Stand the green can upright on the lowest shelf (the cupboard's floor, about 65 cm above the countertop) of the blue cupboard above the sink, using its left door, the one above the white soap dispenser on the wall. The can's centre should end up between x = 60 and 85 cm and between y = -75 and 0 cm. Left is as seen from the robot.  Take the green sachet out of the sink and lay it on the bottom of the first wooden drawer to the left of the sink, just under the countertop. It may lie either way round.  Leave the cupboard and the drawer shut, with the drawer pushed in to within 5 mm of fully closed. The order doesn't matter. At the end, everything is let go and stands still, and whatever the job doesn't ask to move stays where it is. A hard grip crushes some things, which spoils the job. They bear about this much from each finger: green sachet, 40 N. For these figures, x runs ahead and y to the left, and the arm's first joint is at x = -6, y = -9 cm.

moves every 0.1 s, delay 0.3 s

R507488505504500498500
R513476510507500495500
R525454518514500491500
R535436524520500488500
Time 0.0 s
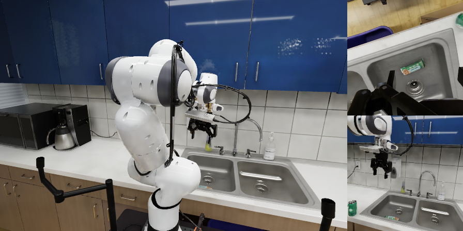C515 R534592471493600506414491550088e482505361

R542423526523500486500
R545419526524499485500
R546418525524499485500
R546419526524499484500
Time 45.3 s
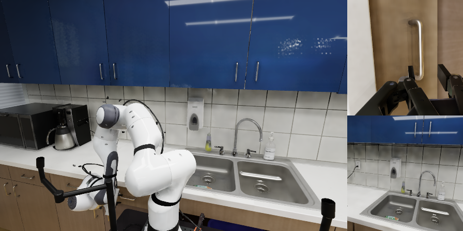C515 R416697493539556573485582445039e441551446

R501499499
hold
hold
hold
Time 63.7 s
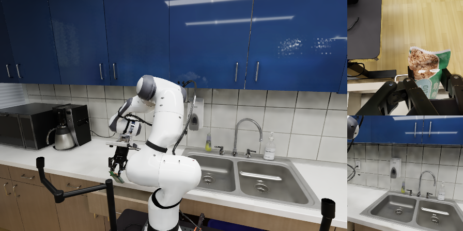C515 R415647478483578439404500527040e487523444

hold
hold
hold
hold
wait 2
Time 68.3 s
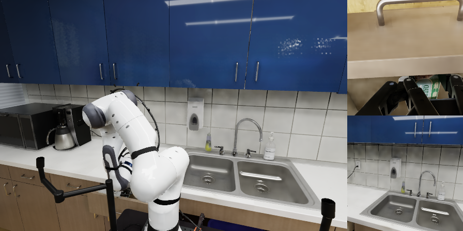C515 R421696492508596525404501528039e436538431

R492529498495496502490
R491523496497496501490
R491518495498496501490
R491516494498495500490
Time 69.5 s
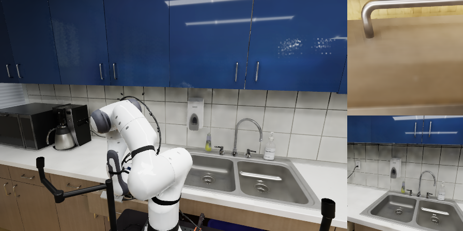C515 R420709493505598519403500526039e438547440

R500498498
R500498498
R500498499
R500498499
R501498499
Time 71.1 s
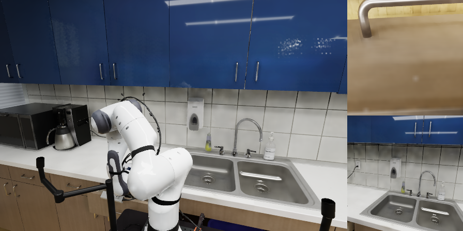C515 R420709493505598519404500526038e438548441

R501499499500500500519
R501500500500500500511
hold
hold
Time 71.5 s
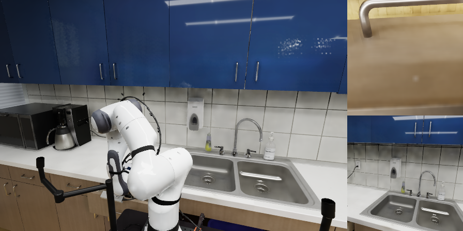C515 R420709493505598519404500526058e438547441

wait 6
R500488501
R500475502
R500459501
R502447499
R503433495
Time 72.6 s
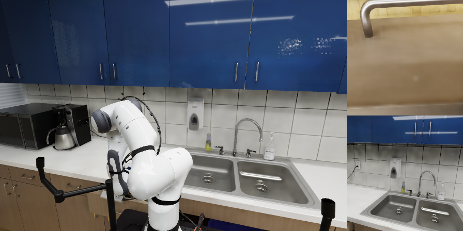C515 R420708493505598519404500526064e439546441

R502423490
R502416484
R501413478
R498428460499498499488
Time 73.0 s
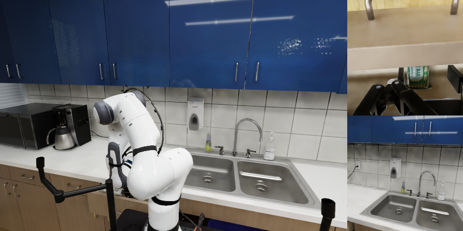C515 R419695495504598520404499527064e445536437

R494444444499499499488
R491468428498499499478
R487485421498500498488
R485500421499500498475
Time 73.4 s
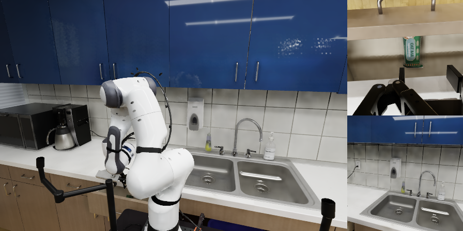C515 R417673490504598521404498526057e456519427

R485509426500501498484
R491530449501501499486
R495548470502502499493
R497565491
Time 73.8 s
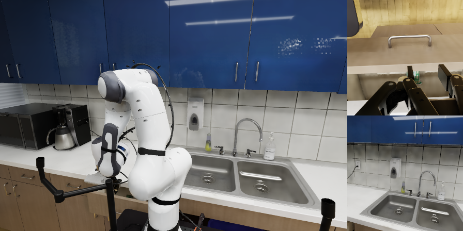C515 R412668467504598519403499525037e458512416

R497578504
R495580513
R492578517
R491567518
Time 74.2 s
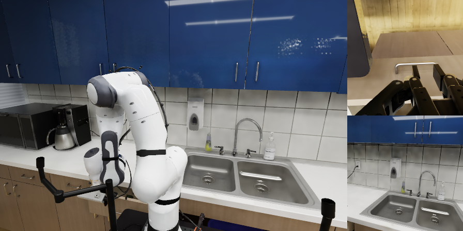C515 R412678455506598520403500526026e448517413

R490556518503498500500e448563494
R491540522504498501500e463550495
R492528526504499501500
R494518530504499501500
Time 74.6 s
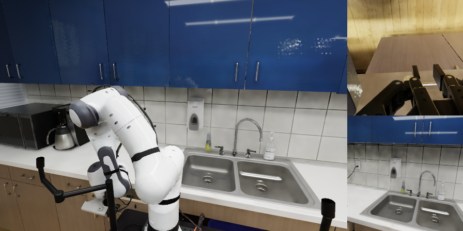C515 R414697457507598519404502527026e431533416

R495511531504499501500
R497508532504499501500
R498507532504499501500
R500507536505498501500
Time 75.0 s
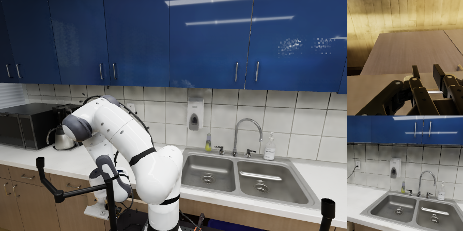C515 R414704462508597523404502527026e424542415

R503507547507498500500
R506506556508498499500
R507506561510498498500
R507506559509498498500
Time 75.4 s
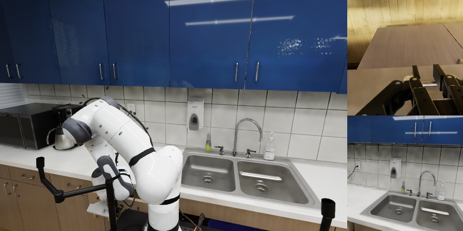C515 R415705468508596525404501527026e423545416

R505506555508498498500
R503506546507497499500
R501506539505497499500
R500506534504497500500
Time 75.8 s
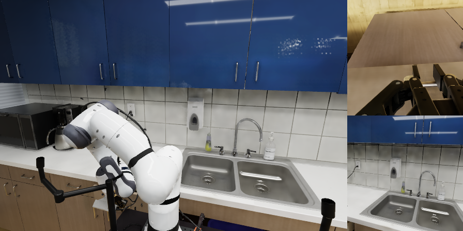C515 R419705481510594531404501528026e421549417

R499506531504497500500
R499505531503497500500
R500505532503497500500
R500504533503498500500
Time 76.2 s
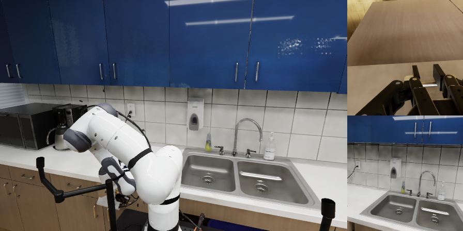C515 R421705489511593535404501528026e420553419

R500504534503498500500
R500504533502497500500
R500503532502497500500
R499503527502497500500
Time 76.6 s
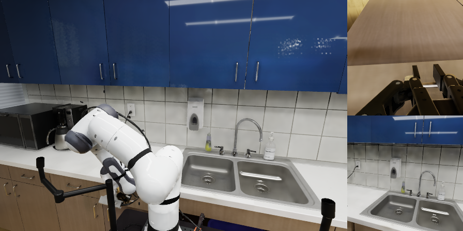C515 R422706493512592537404501528026e420554421

R497503521502497500500
R497503521502498500500
R497502521502498500500
R497502521502498500500
